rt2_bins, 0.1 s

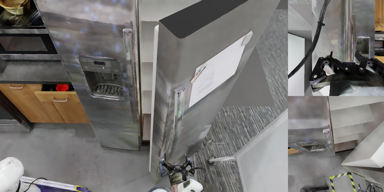R 723 234 298, -13 93 -34, -99 -14 0, 89. Camera 628 -112 1327, -7 52 -85, 99 13 0

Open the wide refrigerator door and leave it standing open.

0 128 128 128 128 128 128 0
